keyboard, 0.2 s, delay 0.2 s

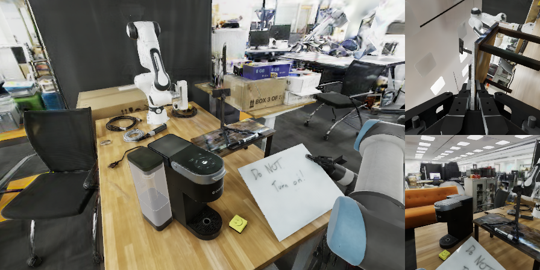R 492 573 764, -86 -39 33, -23 87 43, 5. Camera 682, -2 49 87, 100 3 0

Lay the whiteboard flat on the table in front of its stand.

> a1 f9 w4 k2 l1 x5
